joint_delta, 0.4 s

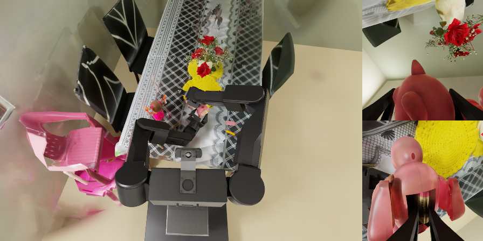R joints -96 13 116 -86 -77 -15 72, 530 -55 225, 37 -22 -90, 81 -40 43, 13. L joints 58 -6 -114 77 -110 -60 -27, 520 -84 131, 87 -48 6, 43 83 36, 66. Camera -160 4 1281, 47 3 -88, 3 -100 -2

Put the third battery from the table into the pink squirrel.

R483501504470521463515493 L499500503501499500498459
